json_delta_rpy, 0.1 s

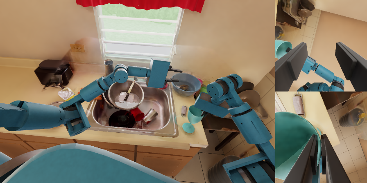R 593 -173 179, 23 -1 -97, -11 -99 -1, 5. L 639 23 351, 47 -87 -17, 30 -2 95, 45. Base. Head 22 45. Camera 57 24 765, 67 25 -70, 38 -93 3

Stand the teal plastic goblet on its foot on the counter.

{"right": {"position": {"x": 2.2, "y": -2.6, "z": 0.0}, "rotation": {"roll": -0.1, "pitch": -0.5, "yaw": -0.8}, "grip": 0.00}}
